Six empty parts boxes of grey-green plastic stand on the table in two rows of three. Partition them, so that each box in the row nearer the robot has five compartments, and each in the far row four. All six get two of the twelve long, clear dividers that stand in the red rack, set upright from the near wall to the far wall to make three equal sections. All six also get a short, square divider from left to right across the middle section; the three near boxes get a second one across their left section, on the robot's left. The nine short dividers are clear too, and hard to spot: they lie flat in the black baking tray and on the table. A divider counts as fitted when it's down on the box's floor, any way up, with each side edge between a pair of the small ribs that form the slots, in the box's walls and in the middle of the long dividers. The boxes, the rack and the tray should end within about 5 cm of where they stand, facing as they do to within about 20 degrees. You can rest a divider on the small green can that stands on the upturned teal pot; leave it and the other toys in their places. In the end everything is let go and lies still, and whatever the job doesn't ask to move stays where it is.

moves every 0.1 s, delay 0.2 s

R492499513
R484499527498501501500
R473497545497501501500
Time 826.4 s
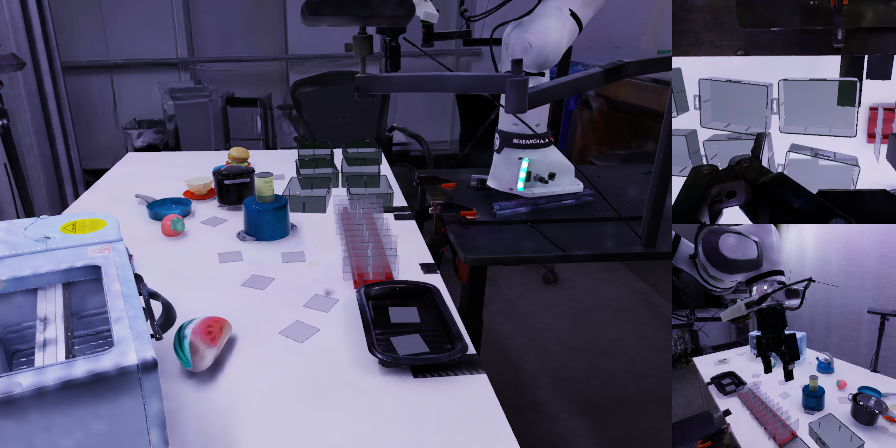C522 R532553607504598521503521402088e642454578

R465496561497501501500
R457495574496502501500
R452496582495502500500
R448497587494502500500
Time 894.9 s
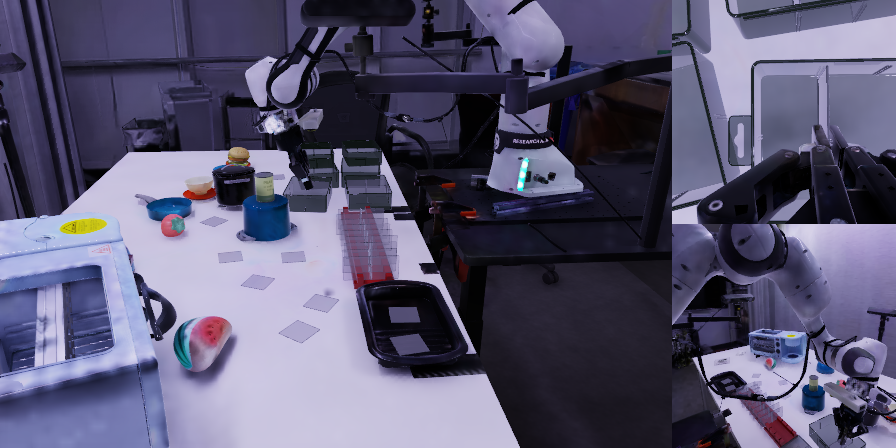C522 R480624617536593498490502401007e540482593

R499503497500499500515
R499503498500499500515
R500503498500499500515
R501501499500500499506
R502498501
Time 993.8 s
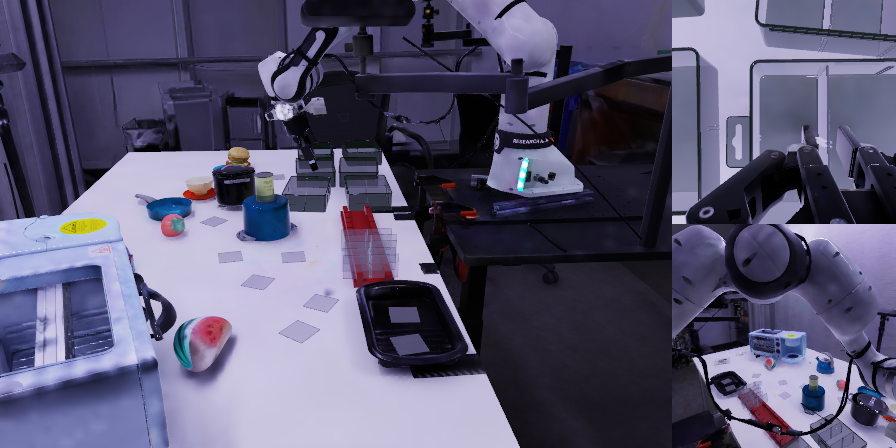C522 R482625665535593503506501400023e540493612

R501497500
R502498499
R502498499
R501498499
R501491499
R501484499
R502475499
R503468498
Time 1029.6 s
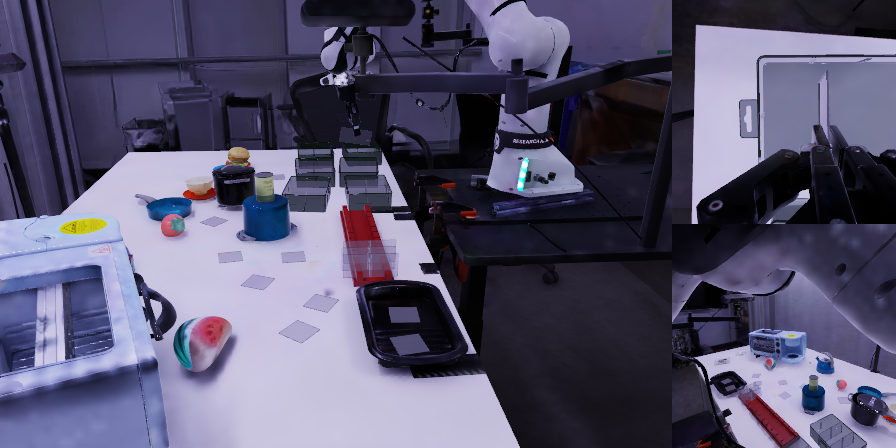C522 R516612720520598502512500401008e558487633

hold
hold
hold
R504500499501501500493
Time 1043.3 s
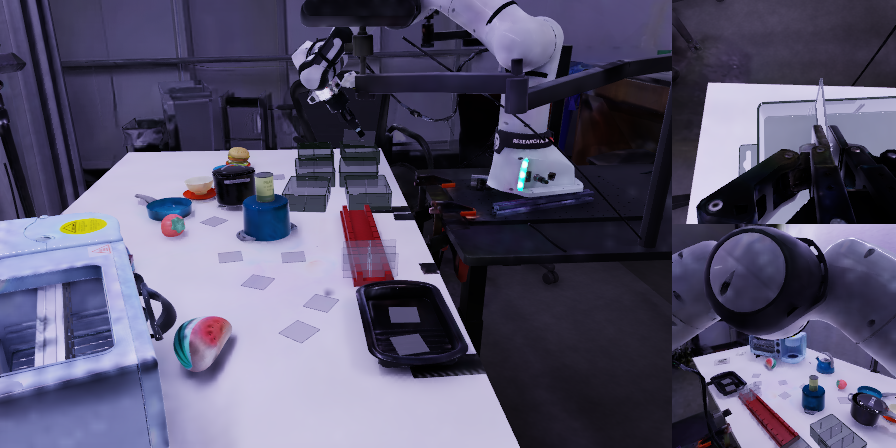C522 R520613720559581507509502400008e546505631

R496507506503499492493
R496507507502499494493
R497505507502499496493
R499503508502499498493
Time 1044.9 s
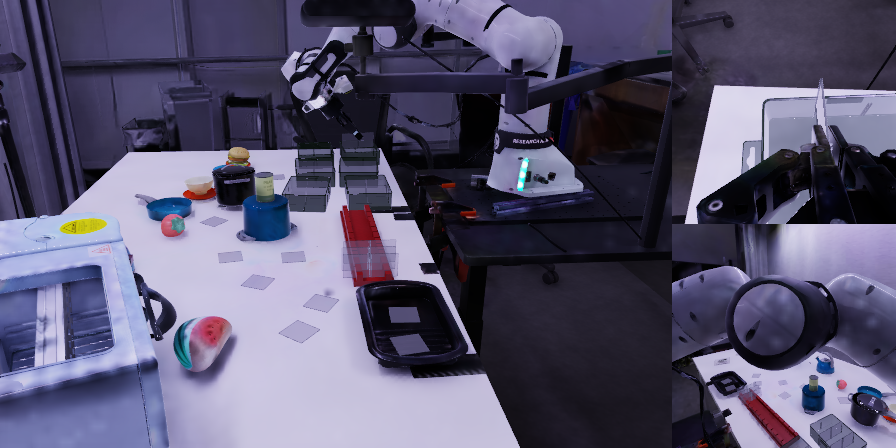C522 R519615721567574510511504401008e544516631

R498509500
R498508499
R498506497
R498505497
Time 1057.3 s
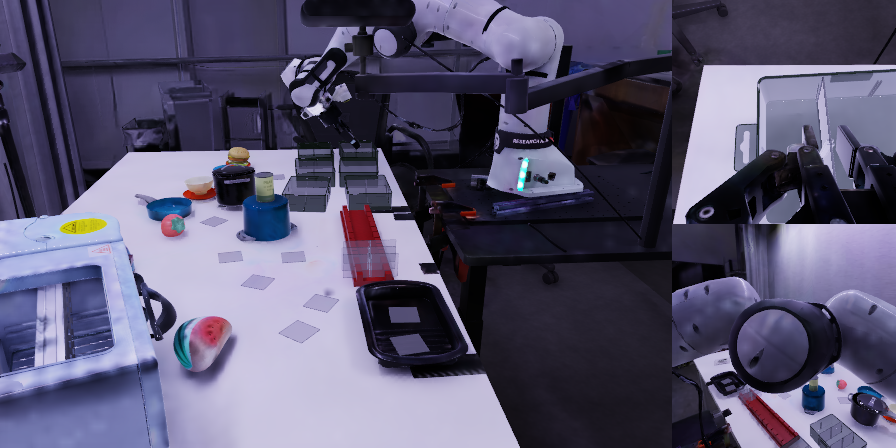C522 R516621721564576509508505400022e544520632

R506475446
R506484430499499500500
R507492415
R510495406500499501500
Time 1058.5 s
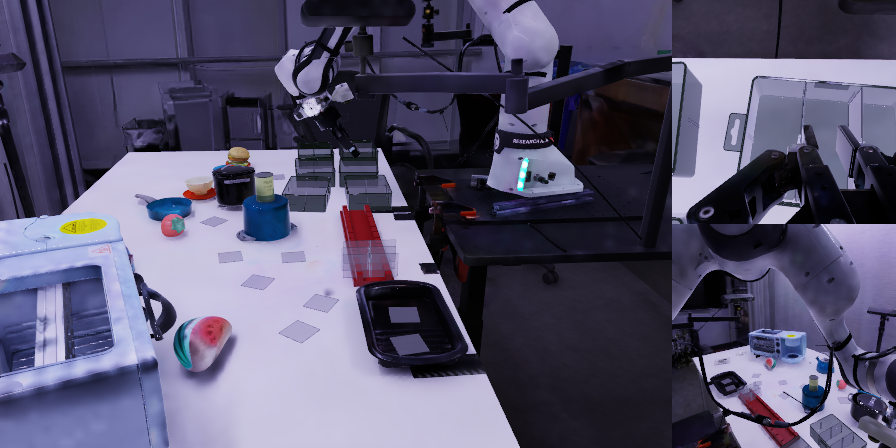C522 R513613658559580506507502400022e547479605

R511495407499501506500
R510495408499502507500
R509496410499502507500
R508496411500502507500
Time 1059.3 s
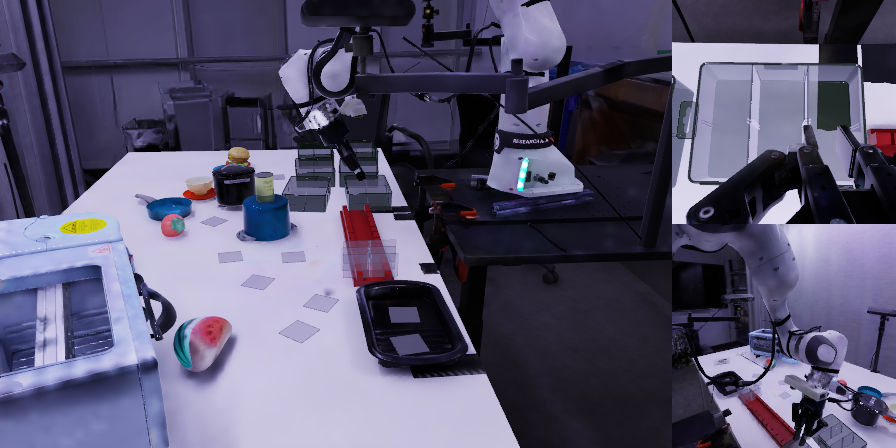C522 R514613600550586505507502400022e557464587

R504498414499501506500
R503498414500502506500
R502498414500502506500
R502499414499502505500
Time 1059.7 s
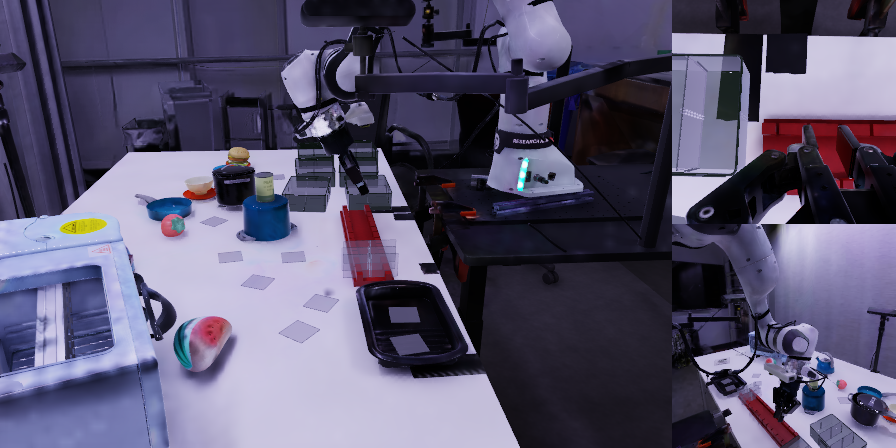C522 R515612571545589504507501400022e560462579

R501499417499502504500
R499500420499502504500
R495501427500502503500
R494504431500502503500
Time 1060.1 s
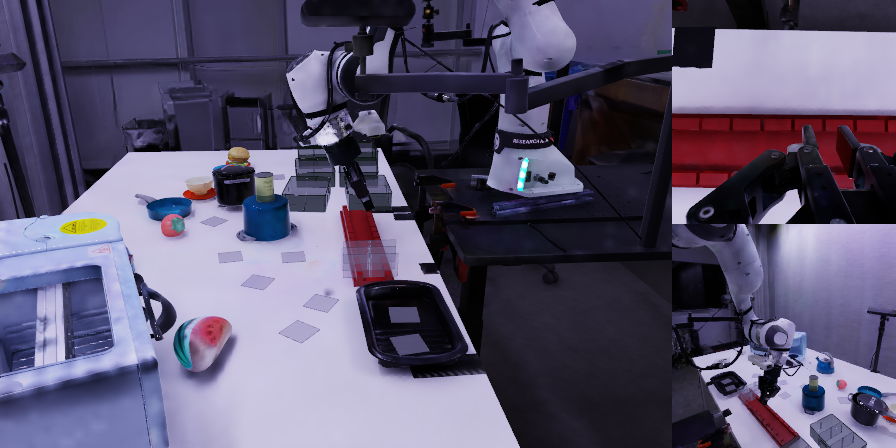C522 R516611543540591504507501400022e561461571

R493507439
R493510446
R493515457499502500500
R493518465
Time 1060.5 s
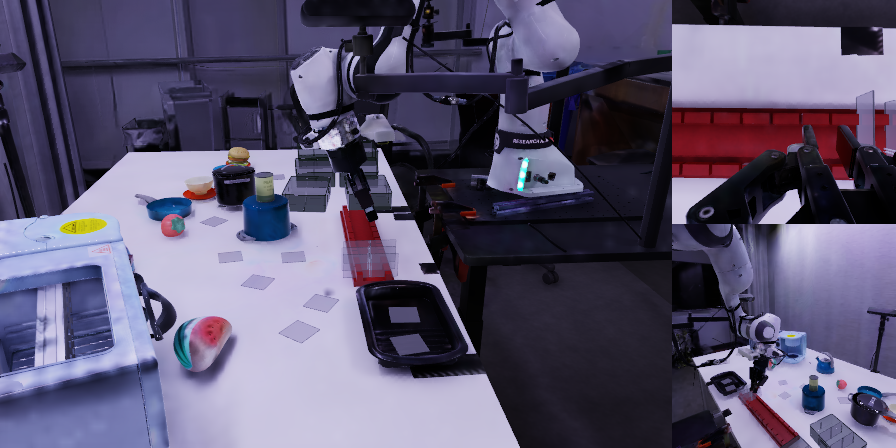C522 R516609523536593504507501400022e561462565

R493517478
R494515488
R494511494
R494509497
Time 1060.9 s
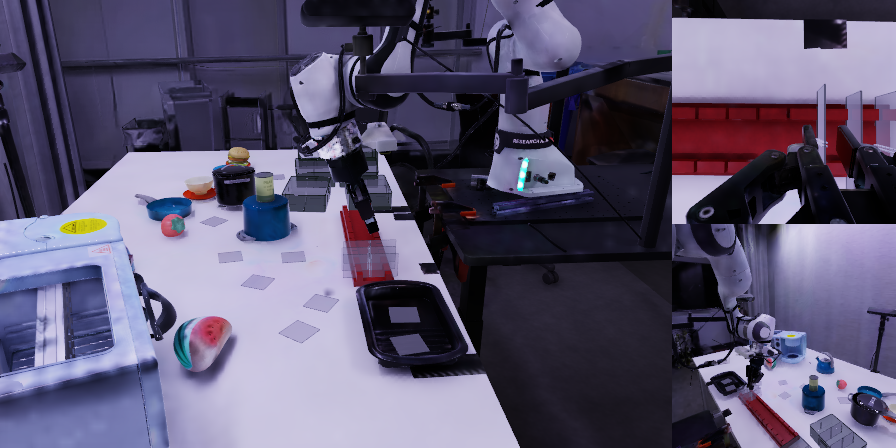C522 R516611513536593503507501400022e559465561

R495508497
R495507498
R496507498
R497506500
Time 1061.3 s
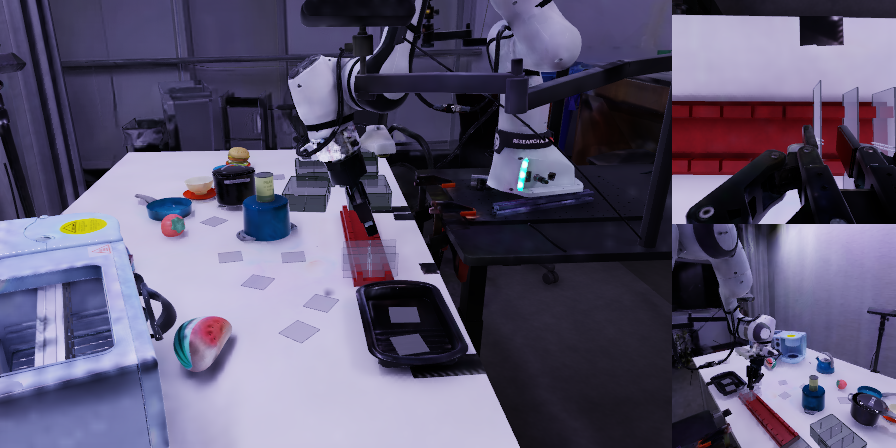C522 R515612512536593503506500400022e558466561

R498504501
hold
hold
hold
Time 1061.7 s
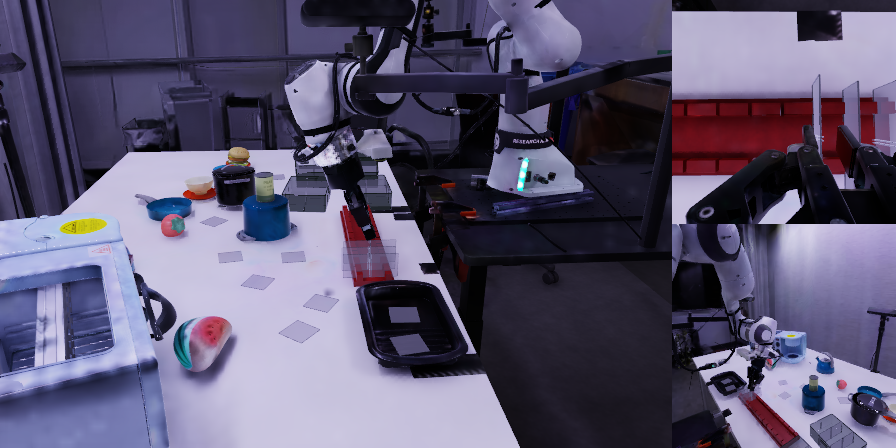C522 R514614512537593502505500400022e556468560

R500498500
R500498500
R500498501
R501498501
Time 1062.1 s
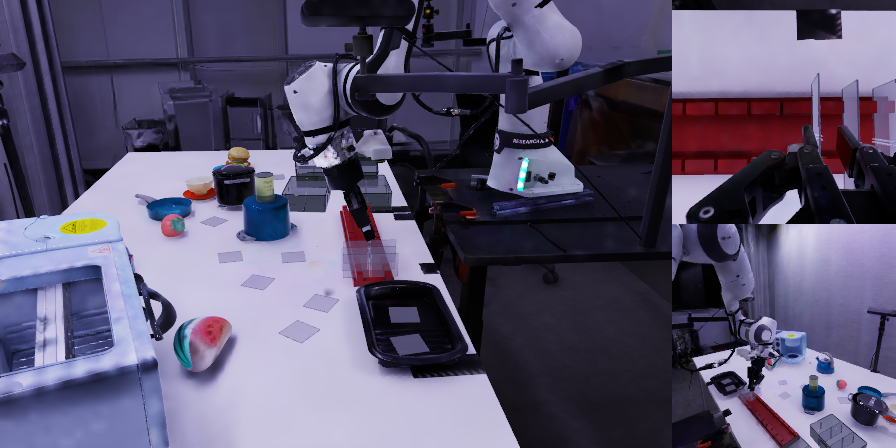C522 R514614511537593502505500400022e556468560

R501498501
R501498501
R501498501
R501498501
R501498501
R501498501
R501498501
R501499501
R501499501
R502499501
R502500502
R501503501
R499505500500500501500
R498507500
R498509500
R499512500
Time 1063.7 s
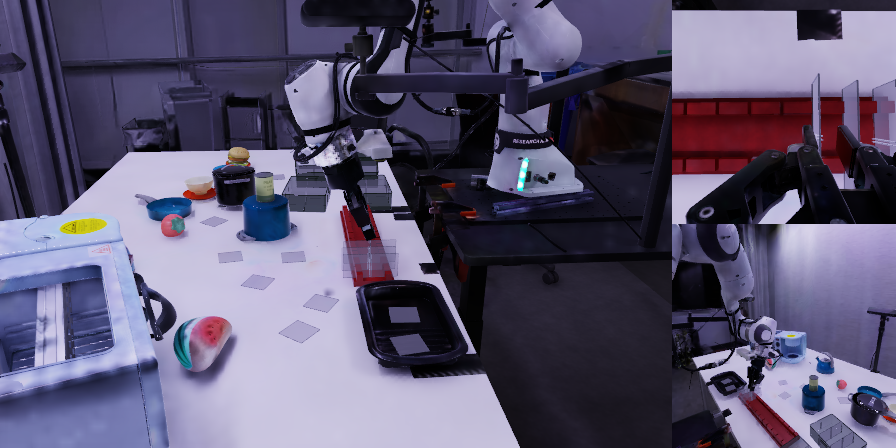C522 R514614512537593502505500400022e557468560

R499513500
R499515499
R499517499
R499518499
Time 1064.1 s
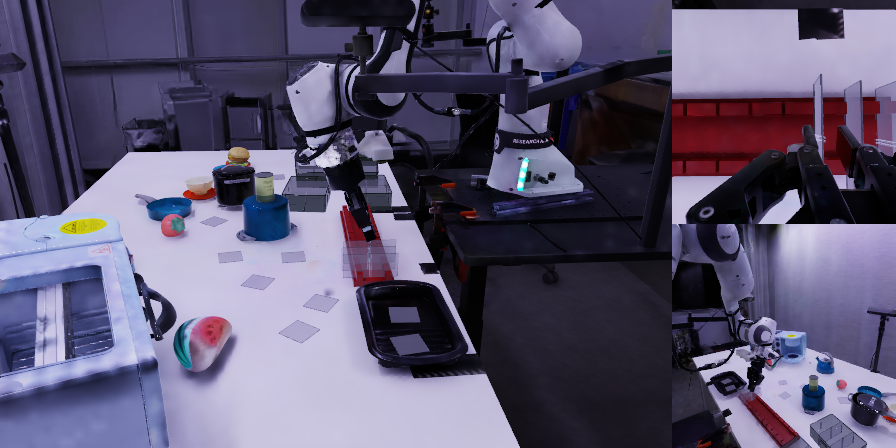C522 R515615512536593502505500400022e556468560

R499519499
R499519499
R499518499
R498515499
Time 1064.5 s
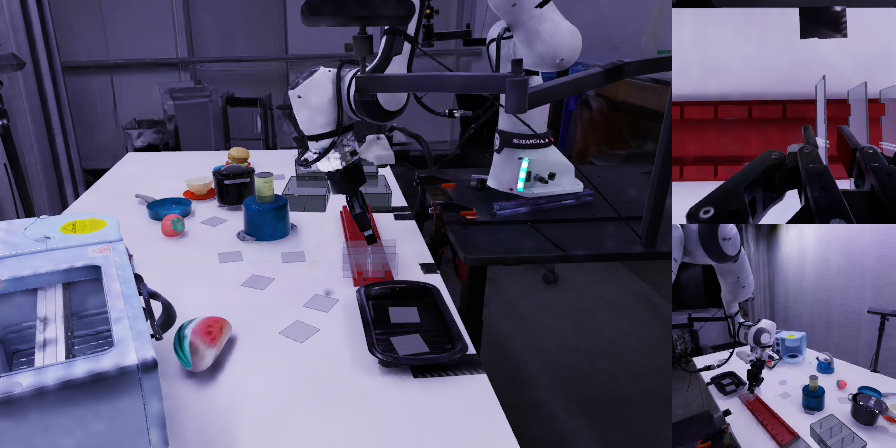C522 R515617512536593502505500400022e556469559

R498513499
R497511499
R497510498
R497509498
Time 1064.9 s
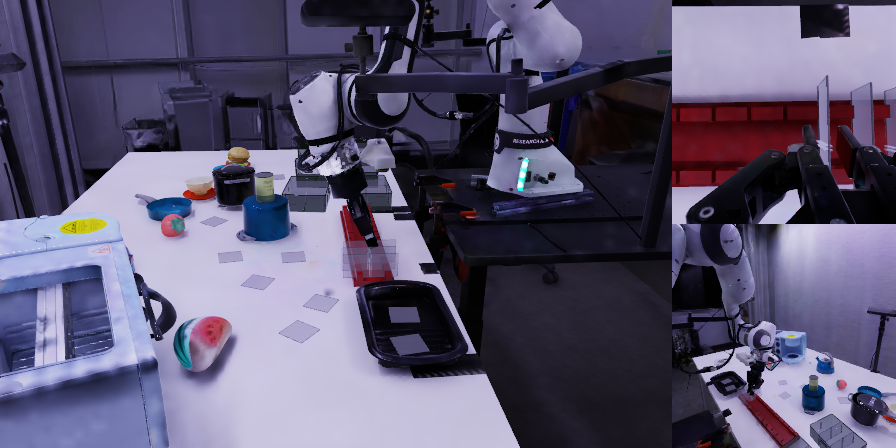C522 R516619513536593502504500400022e555470559

R497509498
R497508499
R497507499
R496504499
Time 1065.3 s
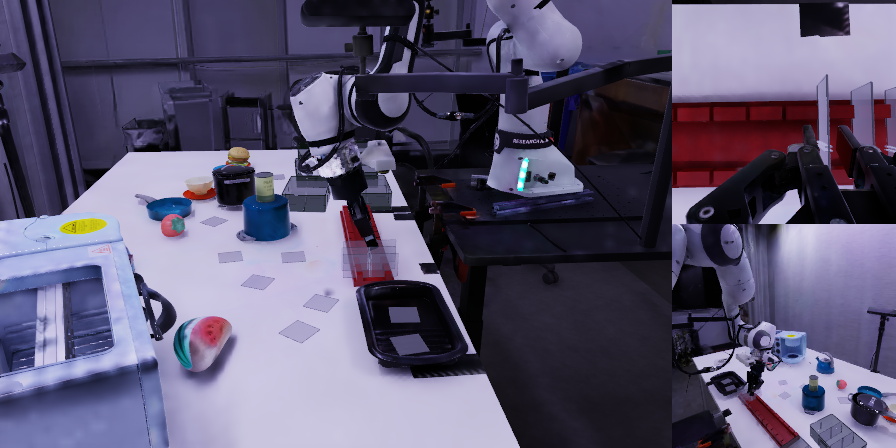C522 R516620512536593502504500400022e554470559

R496501499
R496500500
R498499500
hold
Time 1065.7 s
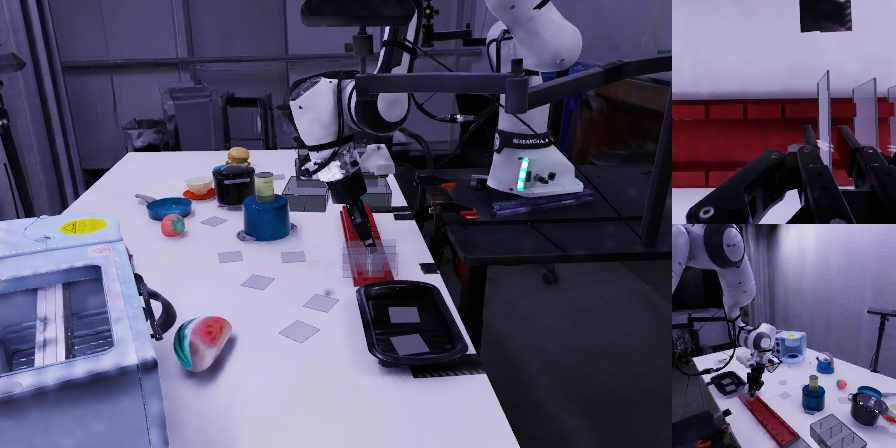C522 R515622512536593502505500400022e553471558

hold
R501499501
R501499501
R501499501
R501499501
R502499501
R501499501
R501499501
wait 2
R500499500500500499478
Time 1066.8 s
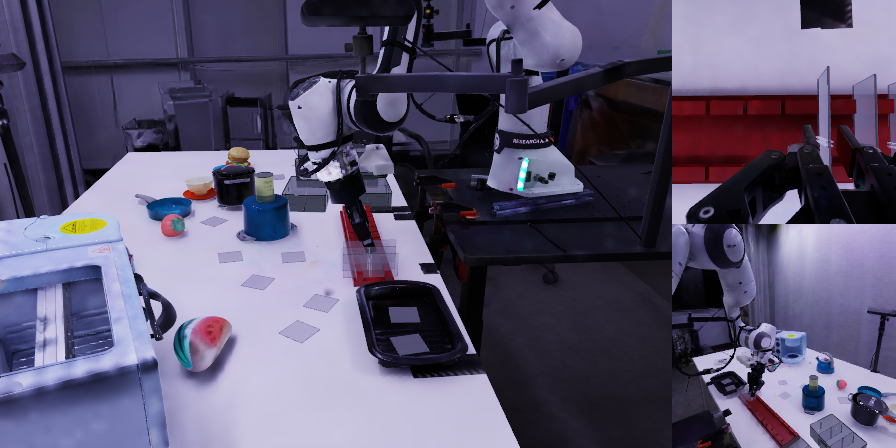C522 R515622512536593502505500400022e553471558

R500499500500500499478
R500499500500500499481
R500500500500500500490
R500500500500500500493
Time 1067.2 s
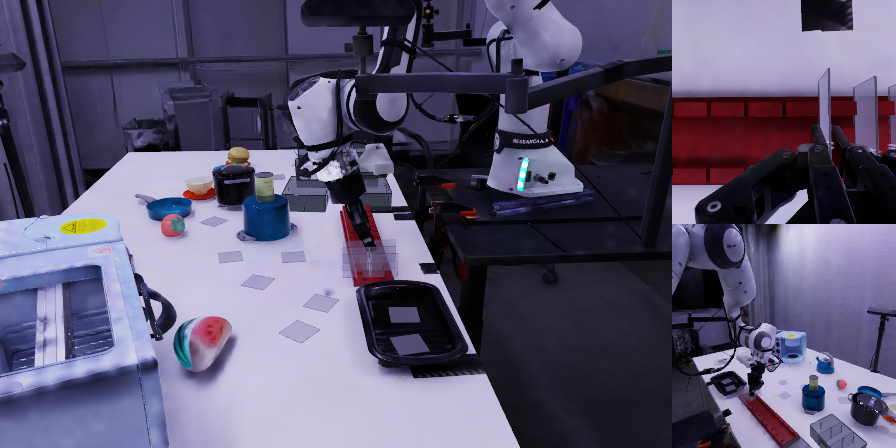C522 R515622512536593503506501400009e553471558

R500500500500500500493
R500500500500500500493
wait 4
R500495500
R500491500
R500483500
R500476500
R501471511
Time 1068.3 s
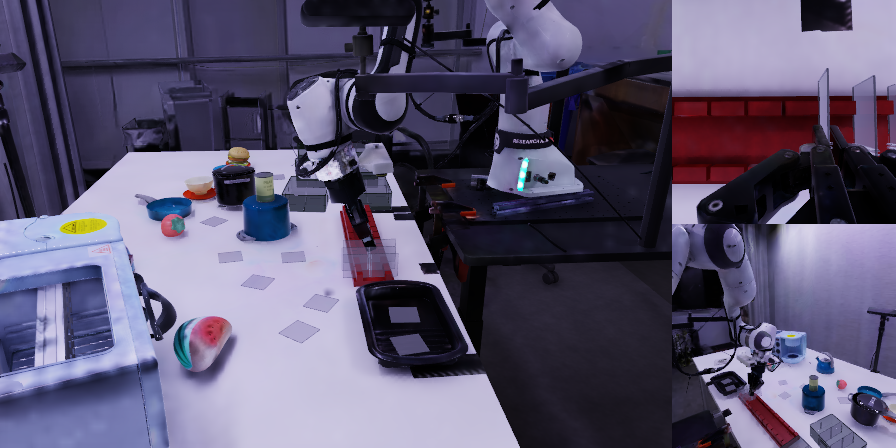C522 R515621512537593503506501400008e553471558

R502468521
R503472540
R505477556
R507481573499500502493
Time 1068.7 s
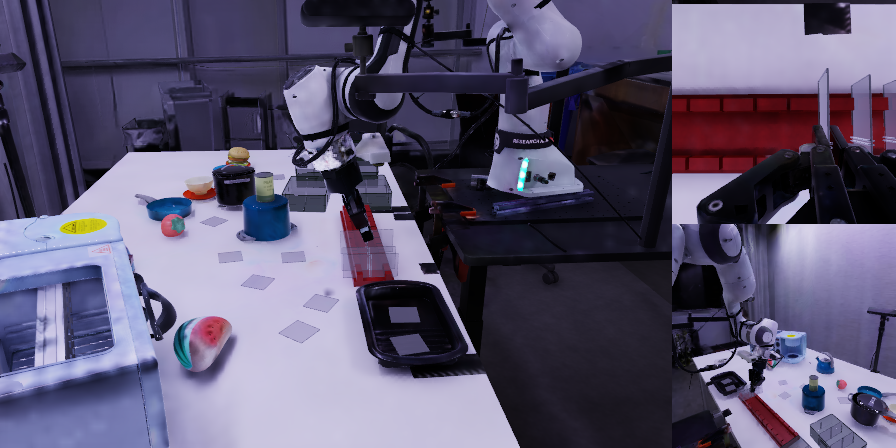C522 R513616514537593503506501400008e556468560

R508483583
R508482590499499504493
R507482593499498505493
R507483593498498506493
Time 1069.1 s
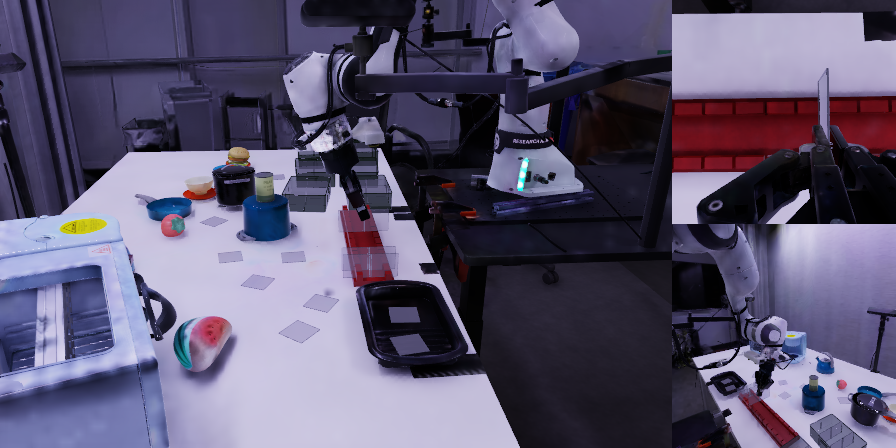C522 R513612535538593503505501400008e560463568

R507485592498498506493
R507487591498498506493
R506489590498498506493
R505491589498498507493
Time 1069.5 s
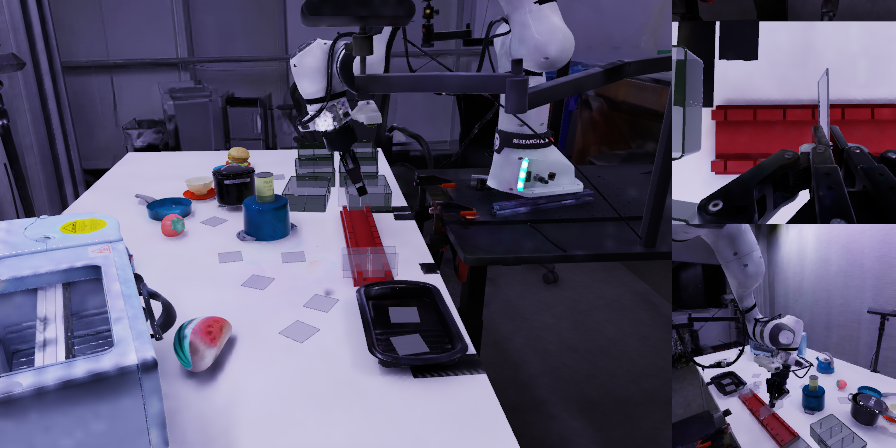C522 R513608564536593503505501400008e566458577

R504493588499498507493
R504494588499498507493
R503495587499498507493
R502496586499497506493
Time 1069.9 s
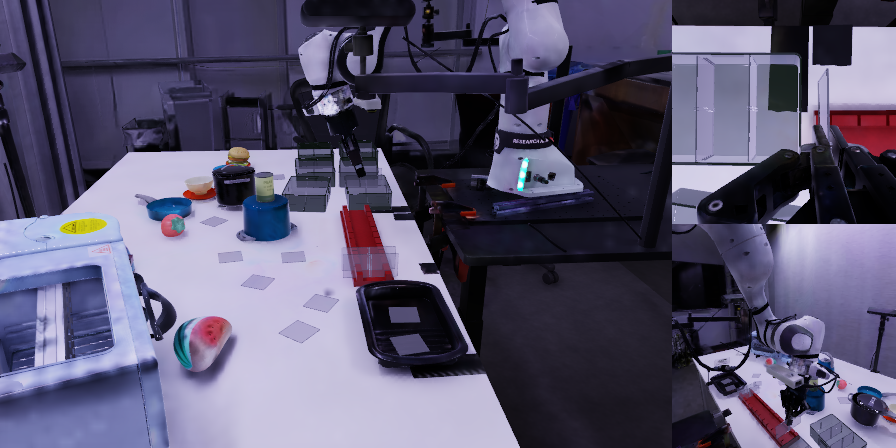C522 R514607593533594503506501400008e569456584

R500496586499497506493
R497497587499497506493
R494499588499497506493
R493503590499497506493
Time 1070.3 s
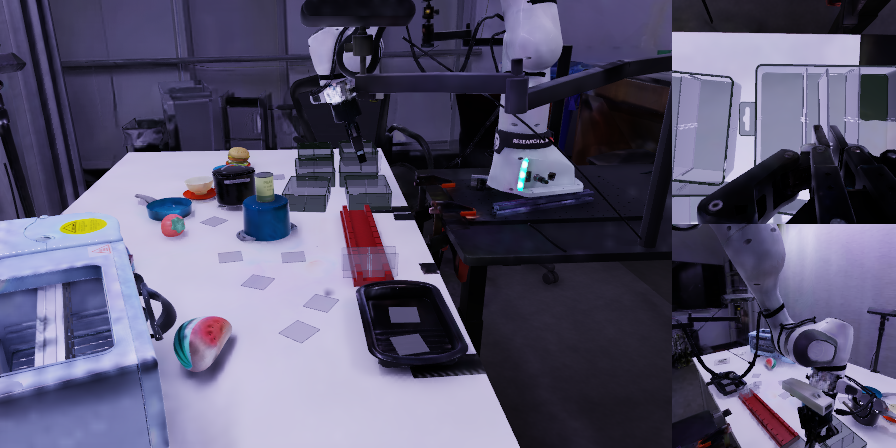C522 R516605620530595503507501400008e571456592

R492506591500497505493
R492507592500497505493
R490508592500498504493
R489508592499498504493
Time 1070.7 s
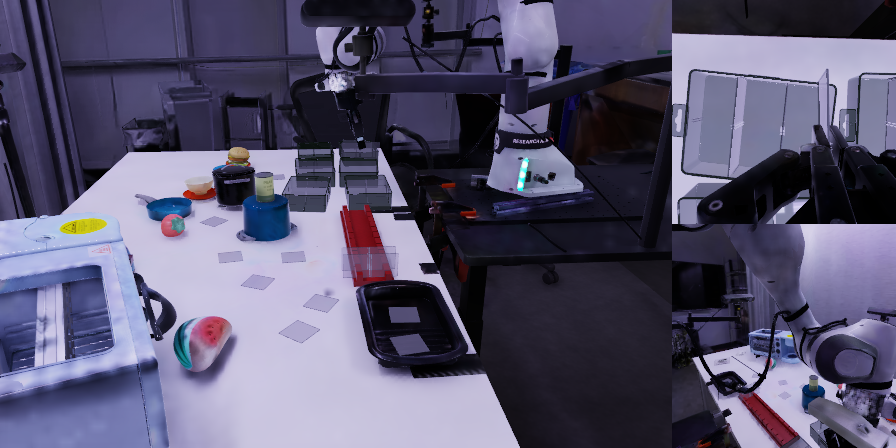C522 R517603648526597502508500400008e569458599

R489509591499498504493
R489509585498499504493
R489508580498499503493
R488508571498499503493
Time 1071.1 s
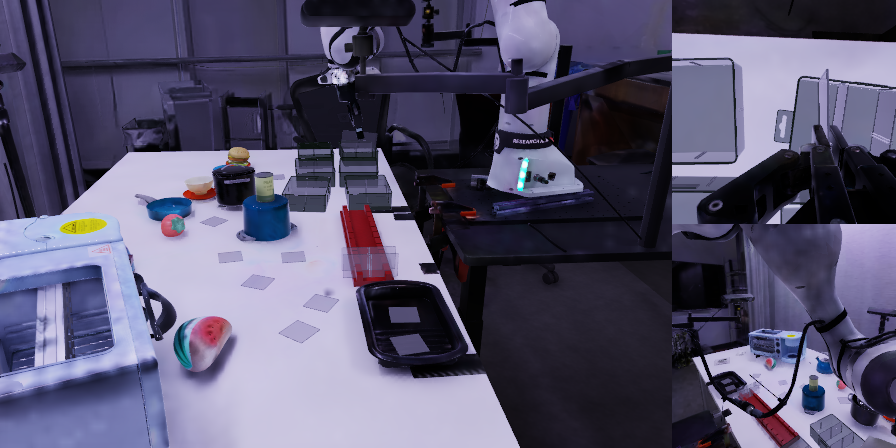C522 R517604676523597504510502400008e565464609

R488508565498499503493
R488514552497499503493
R488519543497499503493
R488526526497499503493
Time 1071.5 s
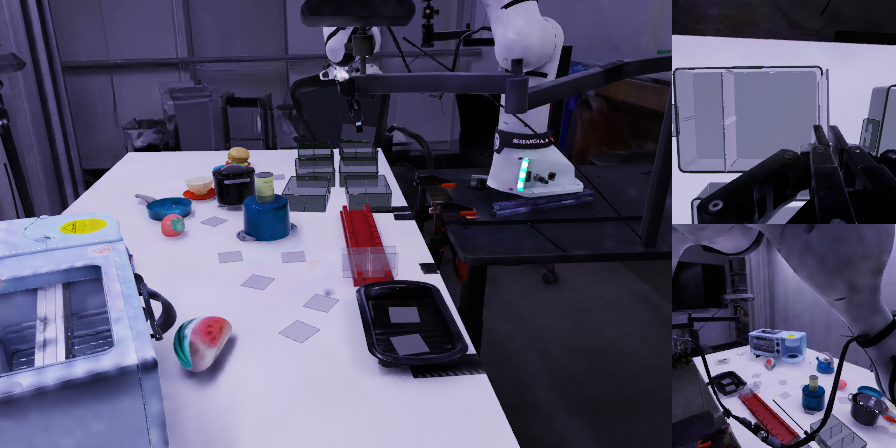C522 R517604698522597504510502401008e562471619

R487529513498499503493
R487523504498500503493
R487515500498500503493
R487508500498500504493
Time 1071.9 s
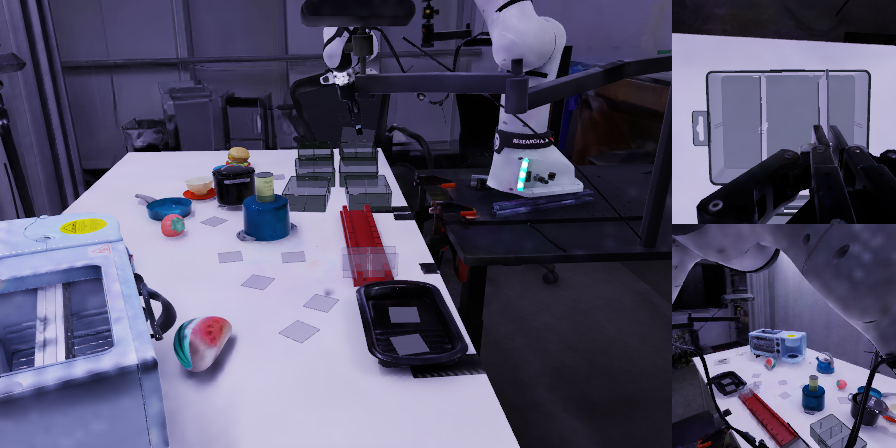C522 R517610707523597504511501401008e559478624

R489504500499500504493
R490503499499500504493
R491503499498501504493
R492503499499500504493
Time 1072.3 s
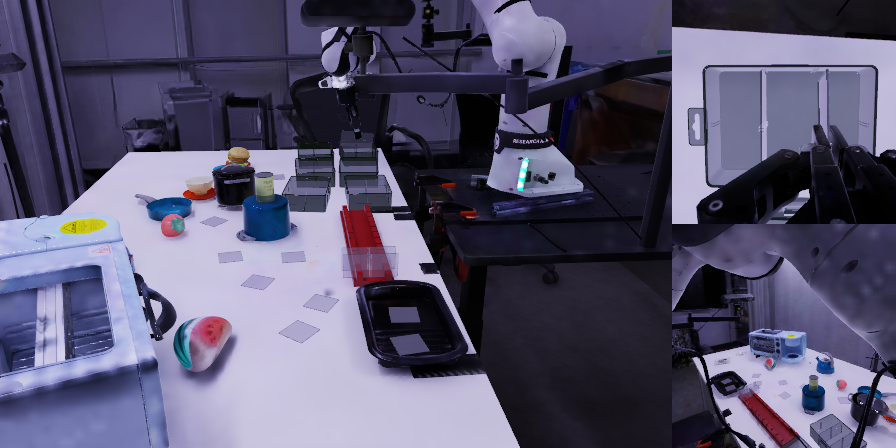C522 R516612707523597503511501401007e557480625

R495503501
R497502501
R499502501
hold
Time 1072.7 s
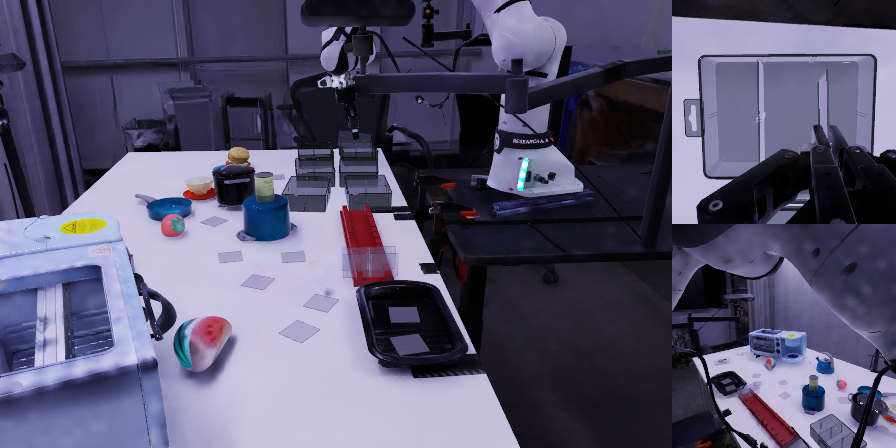C522 R514612707520598502511500401007e558480626

hold
hold
hold
hold
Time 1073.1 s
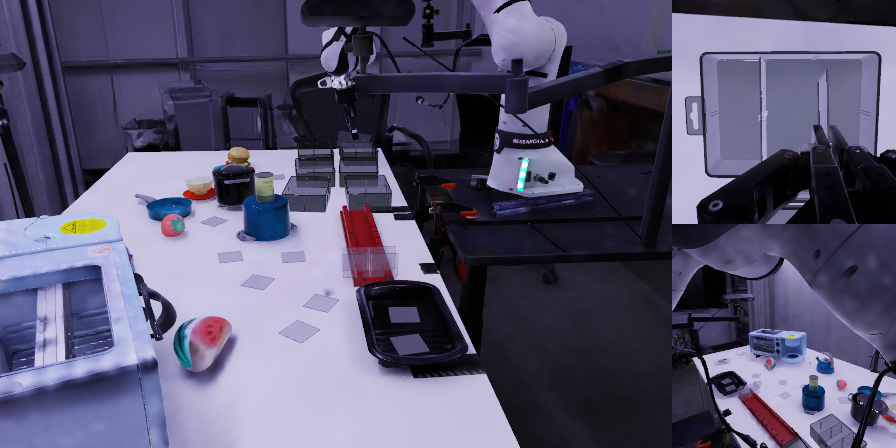C522 R514613707520598502511500401007e558481626

R504500499
R507500500
R510501500501501500493
R512501500
R513500499502501500493
R513499499
R514498498
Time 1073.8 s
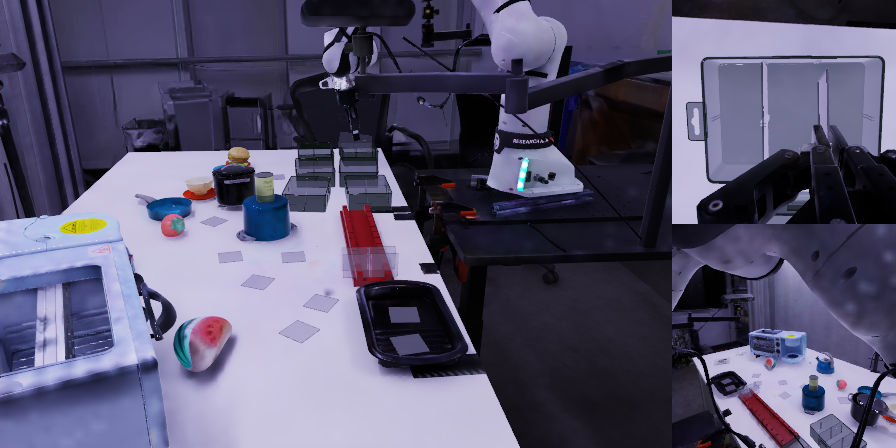C522 R515614708519598503510501401007e558481627

R515496498501500498493
R514494499
R512494498501500496493
R511495498501500495493
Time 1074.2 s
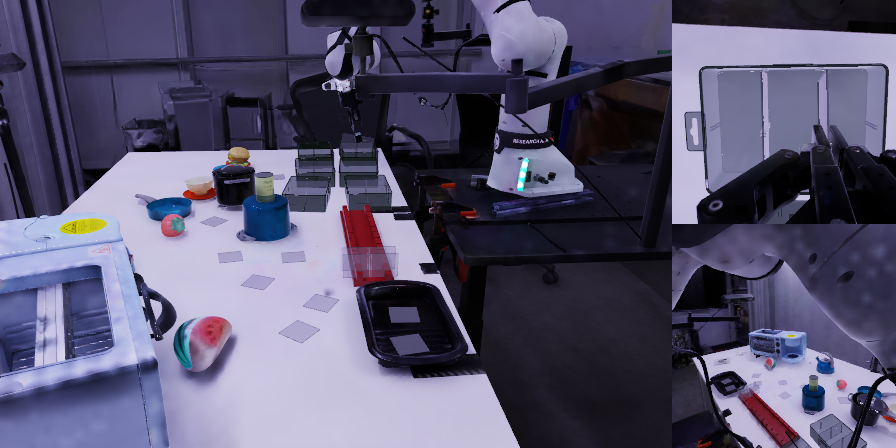C522 R517615708519598503510501400007e558481627

R509495497501500493493
R509496497502500491493
R507497498502500488493
R505499499502500487493
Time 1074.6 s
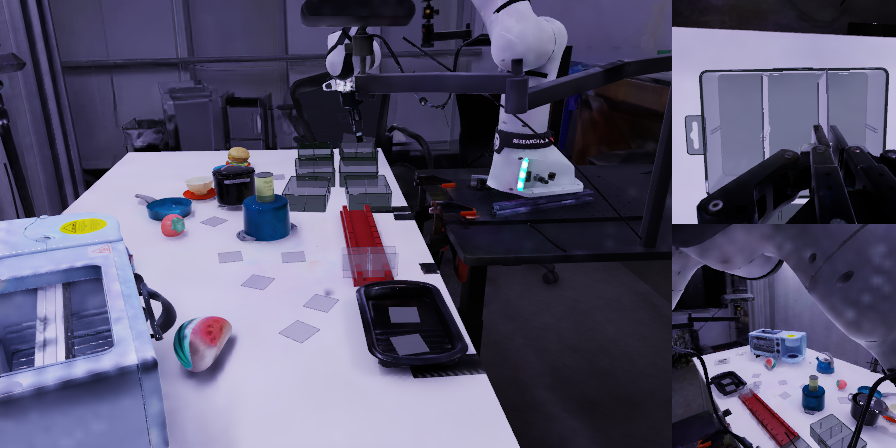C522 R518615708519598503510501401007e558481627

R503501501503501486493
R502503502503501486493
R502506502503501488493
R502509503503502490493
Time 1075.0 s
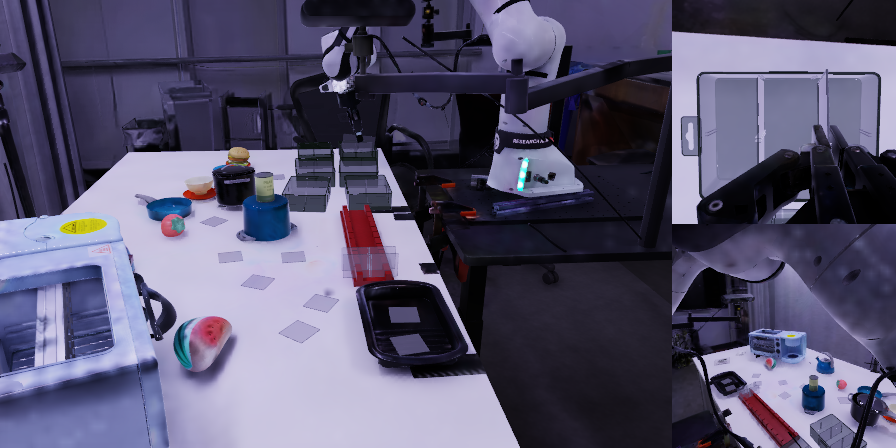C522 R518614707526596504512501401007e556482626

R504509503503502492493
R506508503503502493493
R507506503503501494493
R506504503503501494493
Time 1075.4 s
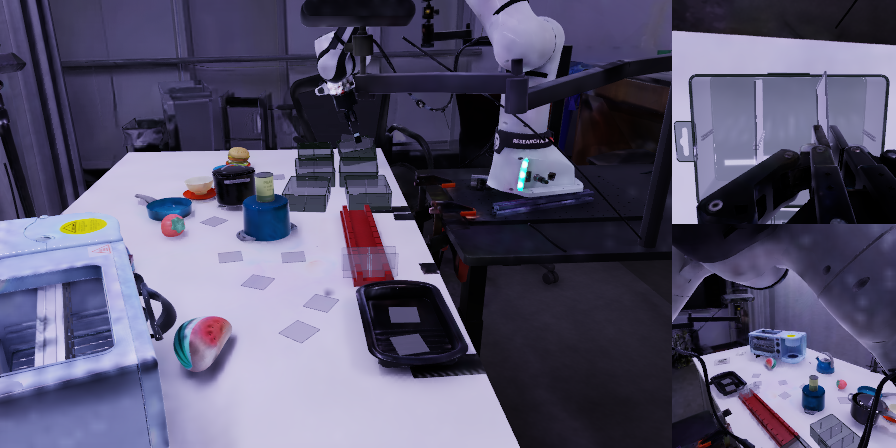C522 R517615707530595504512501401008e554484626

R505503502503501494493
R504503502503501495493
R503502502502501495493
R502501502501501497493
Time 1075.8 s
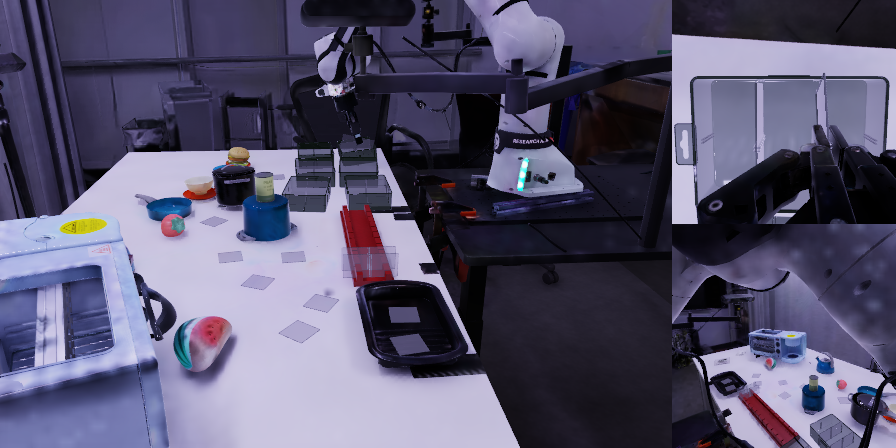C522 R518616707532595505511501401008e553485626

hold
hold
hold
hold
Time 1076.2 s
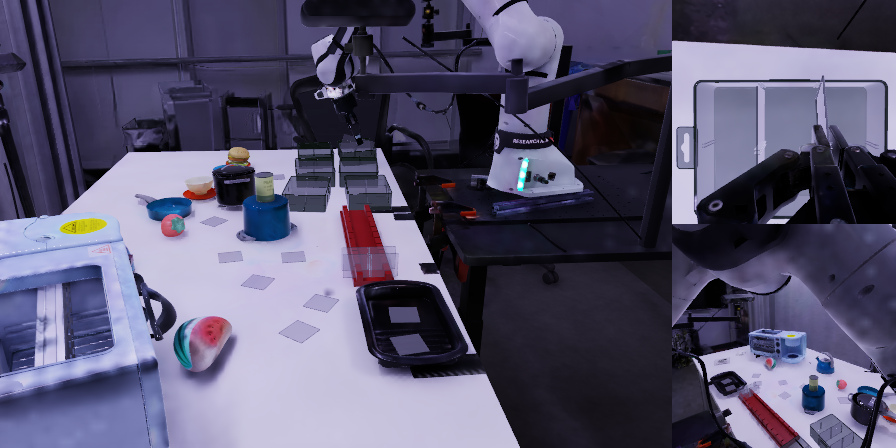C522 R518617707535594506511502401008e552486625

hold
R501495500
R500492500
R500488500
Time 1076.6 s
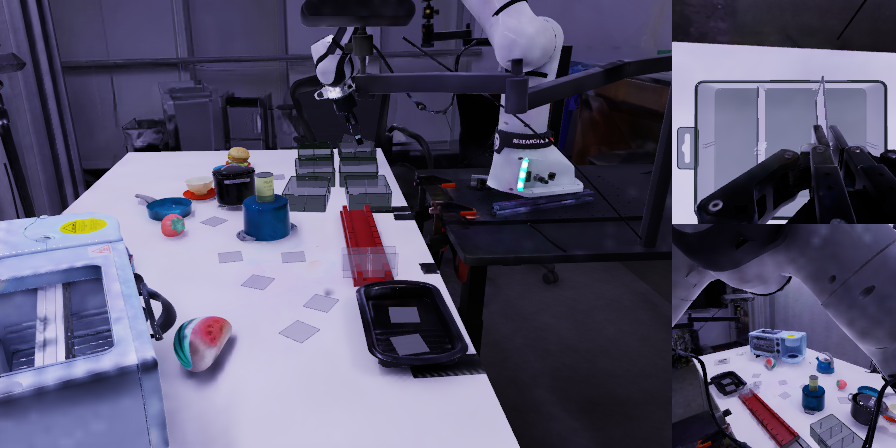C522 R518617708535593506511502401008e552486625

R500485500
R501482499
R501479498
R502477497
